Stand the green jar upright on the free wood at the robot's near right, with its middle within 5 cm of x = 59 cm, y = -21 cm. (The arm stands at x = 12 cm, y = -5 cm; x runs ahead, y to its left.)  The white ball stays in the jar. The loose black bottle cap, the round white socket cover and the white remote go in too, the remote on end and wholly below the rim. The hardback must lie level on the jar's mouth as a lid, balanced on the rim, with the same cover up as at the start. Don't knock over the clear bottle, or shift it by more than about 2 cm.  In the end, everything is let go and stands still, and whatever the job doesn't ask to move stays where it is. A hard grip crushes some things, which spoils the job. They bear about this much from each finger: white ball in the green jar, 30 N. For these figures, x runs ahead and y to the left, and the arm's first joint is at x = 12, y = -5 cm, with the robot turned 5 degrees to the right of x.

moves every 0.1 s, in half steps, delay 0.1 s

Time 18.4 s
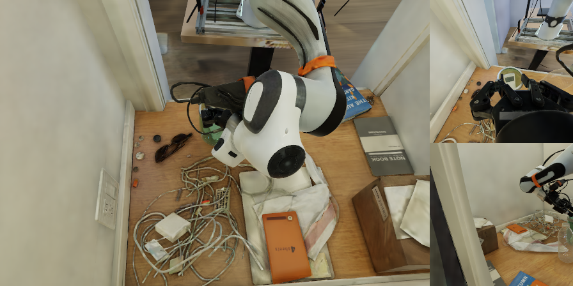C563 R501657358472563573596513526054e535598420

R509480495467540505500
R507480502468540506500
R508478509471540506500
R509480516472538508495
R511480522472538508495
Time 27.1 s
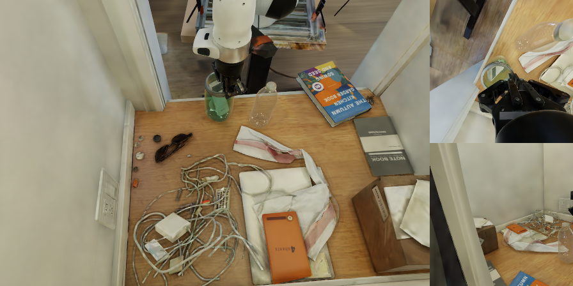C563 R509667374499600500555501417010e535538472

hold
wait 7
R500500500500500500520
R500500500500500500520
R500500500500500500520
R500498497500500500511
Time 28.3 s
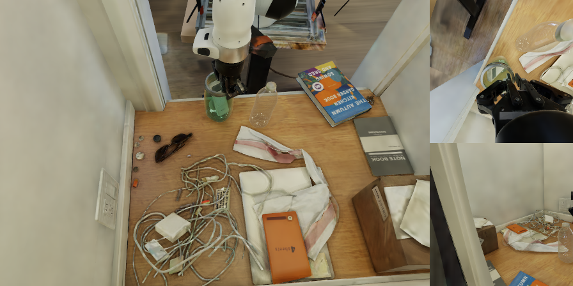C563 R509668375499600501555501417028e535538472

R500494494
R499494493
R499494493
R500494494
R500494494
R500496497
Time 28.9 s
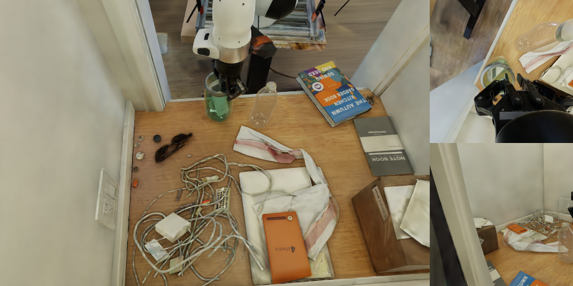C563 R509668375499600500555501417030e535538472

hold
hold
R501452502
R498404501
R475396495501514502500
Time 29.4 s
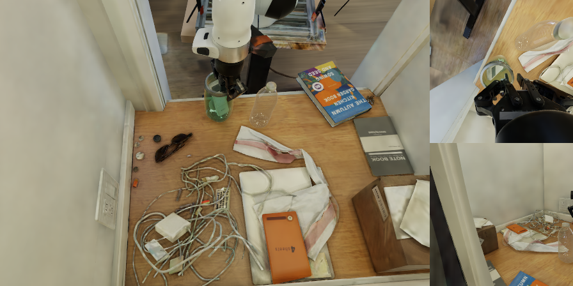C563 R509666374499600500555501417030e535538472

R453406491500526503500
R430448486500538503505
R415486483501544502505
R425508486504538502505
R419522480504540502500
